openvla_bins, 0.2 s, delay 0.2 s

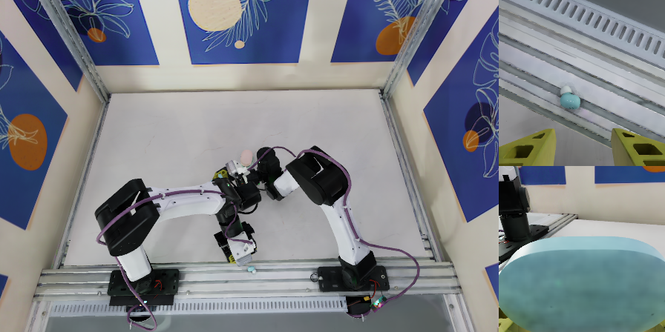R -102 77 977, -94 32 -14, -35 -79 50, 58. L -21 262 890, 26 87 41, -89 38 -24, 35. Camera 961, -1 -52 -86

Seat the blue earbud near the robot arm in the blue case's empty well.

128 128 128 128 128 128 49 128 129 129 129 130 129 100
